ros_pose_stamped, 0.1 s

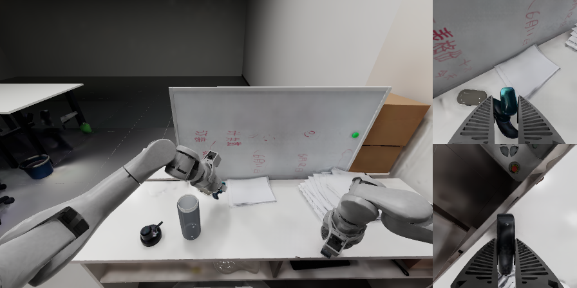R 229 -400 44, 22 -24 -94, 73 68 0, 36. L 431 7 117, 50 -32 -81, -53 -85 1, 48. Base. Camera -116 26 686, 85 -1 -53, -1 -100 0
right_pose: {position: {x: 0.2291, y: -0.3997, z: 0.0443}, orientation: {x: 0.395, y: 0.903, z: -0.068, w: 0.153}}
right_gripper: {position: 0.0356}
left_pose: {position: {x: 0.4309, y: 0.0071, z: 0.1166}, orientation: {x: 0.913, y: -0.262, z: 0.299, w: 0.089}}
left_gripper: {position: 0.0482}
base: {forward: 0.0000, left: 0.0000, turn_left: 0.000}

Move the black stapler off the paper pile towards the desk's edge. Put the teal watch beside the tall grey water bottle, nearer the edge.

right_pose: {position: {x: 0.2338, y: -0.3887, z: 0.0466}, orientation: {x: 0.386, y: 0.907, z: -0.069, w: 0.155}}
right_gripper: {position: 0.0000}
left_pose: {position: {x: 0.4212, y: -0.0092, z: 0.1209}, orientation: {x: 0.904, y: -0.287, z: 0.300, w: 0.098}}
left_gripper: {position: 0.0055}
base: {forward: -0.0001, left: 0.0000, turn_left: 0.000}
